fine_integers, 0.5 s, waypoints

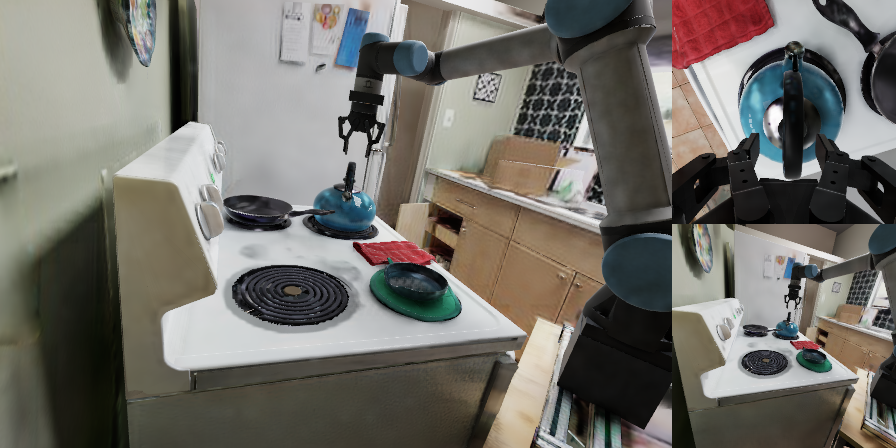R 703 12 230, 1 0 -100, 80 59 1, 51. Camera 134 823 323, 57 -76 -31, -76 -63 14
70283,1164,23041,14097,27965,33,5125

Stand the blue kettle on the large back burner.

71635,463,22241,14102,28010,-52,5146
